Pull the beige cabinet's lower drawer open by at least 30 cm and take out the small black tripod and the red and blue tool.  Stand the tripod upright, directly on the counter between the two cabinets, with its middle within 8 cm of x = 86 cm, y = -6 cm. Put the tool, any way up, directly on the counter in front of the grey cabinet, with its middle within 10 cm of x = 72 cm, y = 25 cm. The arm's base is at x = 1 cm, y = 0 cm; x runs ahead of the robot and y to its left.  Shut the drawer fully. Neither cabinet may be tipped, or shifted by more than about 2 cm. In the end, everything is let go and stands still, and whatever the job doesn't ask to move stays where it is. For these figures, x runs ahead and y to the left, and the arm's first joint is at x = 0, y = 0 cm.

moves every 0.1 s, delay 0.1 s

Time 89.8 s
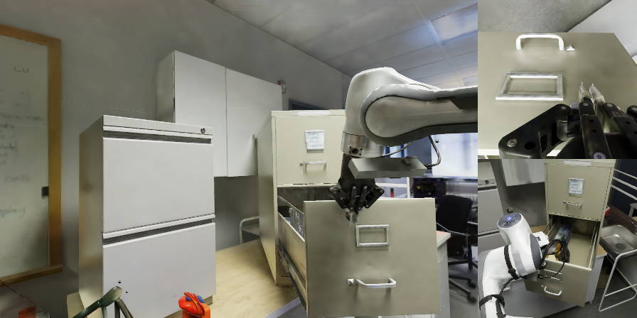C497 R570535399499594534400500498002e637506282

R501499502
hold
hold
hold
R500500508501500500498
R499500515502500500498
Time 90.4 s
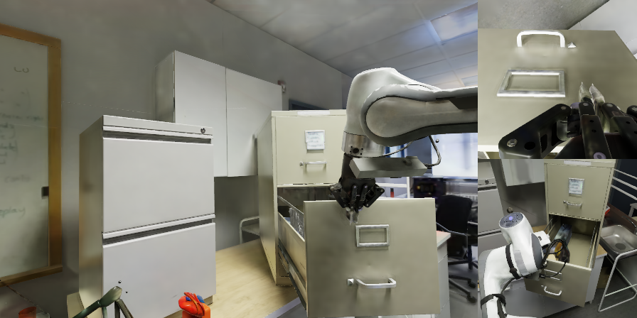C497 R570535400499594535400500498002e636506283

R499500522503500500498
R499501526503500499498
R498501535504500499498
R498500547507500500498
R498499549507500500498
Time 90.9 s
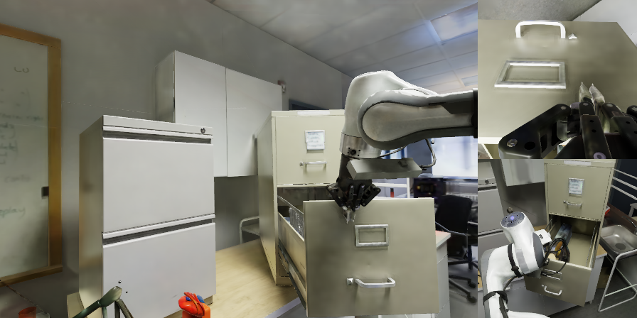C497 R570535406499593538400500497002e635505284

R498499559508500500498
R497499563509500500498
R497498567509501500498
R497498570509501500498
R497498571509501500498
